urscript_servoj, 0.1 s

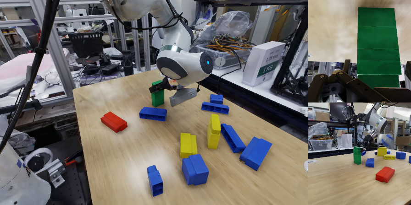R joints -8 30 9 -110 61 120 -134, 599 171 101, -1 80 -61, -100 -1 1, 86. Camera 214 -398 474, 44 71 -55, 83 -55 -4
servoj([-0.1461, 0.5305, 0.1529, -1.9227, 1.0568, 2.0924, -2.3366])
rq_move(5)

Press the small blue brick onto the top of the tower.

servoj([-0.1629, 0.4704, 0.1425, -1.9321, 1.0317, 2.0474, -2.2996])
rq_move(0)
